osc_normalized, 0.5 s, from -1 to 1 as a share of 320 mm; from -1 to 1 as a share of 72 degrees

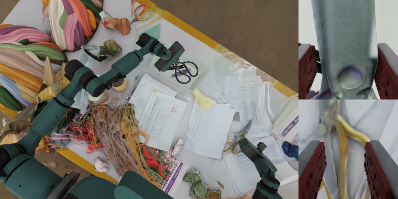R 490 -388 102, 41 -8 -91, -18 -98 1, 22. L 665 147 51, 31 -23 -92, 91 -22 36, 31. Camera 330 95 972, 9 6 -99, 54 -84 0

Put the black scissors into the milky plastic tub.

[0.000, 0.000, 0.000, 0.000, 0.000, 0.000, 0.48, 0.002, -0.010, 0.005, -0.004, -0.005, 0.000, -0.06]
